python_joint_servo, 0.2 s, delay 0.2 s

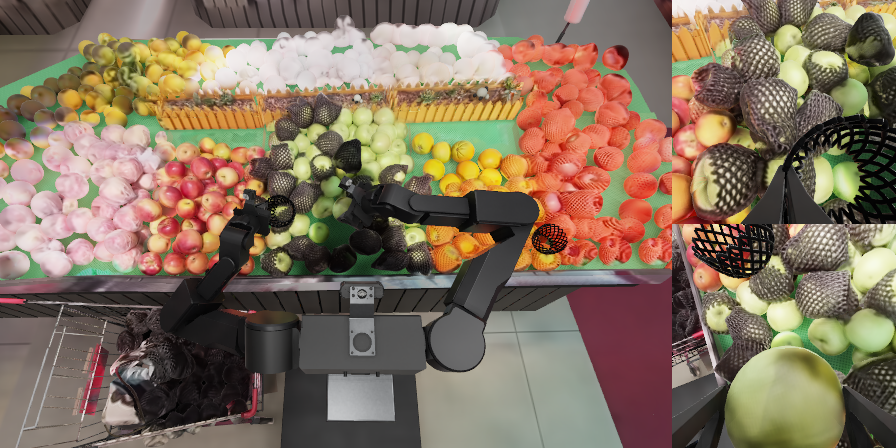R joints -95 31 78 -121 -97 -23 57, 371 28 227, 27 64 -72, 92 -38 0, 74. L joints 28 -52 -8 137 56 30 -75, 396 265 200, 84 -27 -46, -29 -96 3, 2. Camera -136 45 1121, 46 1 -89, 0 -100 -1
right.servo_j([-1.663, 0.543, 1.367, -2.107, -1.694, -0.402, 0.996])
right.gripper.move(0.074)
left.servo_j([0.483, -0.915, -0.132, 2.390, 0.975, 0.528, -1.303])
left.gripper.move(0.002)

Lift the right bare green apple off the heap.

right.gripper.move(0.066)
left.servo_j([0.798, -0.803, -0.515, 2.273, 1.086, 0.471, -1.420])
left.gripper.move(0.000)
